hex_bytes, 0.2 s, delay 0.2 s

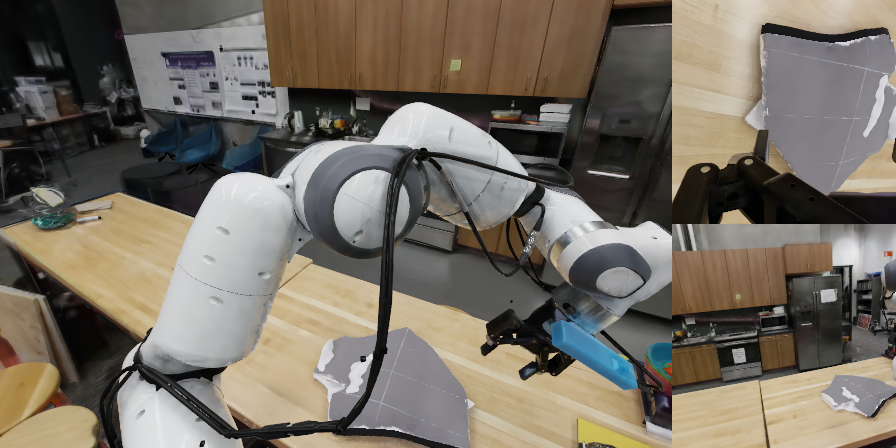R 292 548 477, -52 84 10, -83 -53 18, 88. Camera 742, -2 44 90, 100 4 0

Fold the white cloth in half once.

7F97FF7FD800800800000
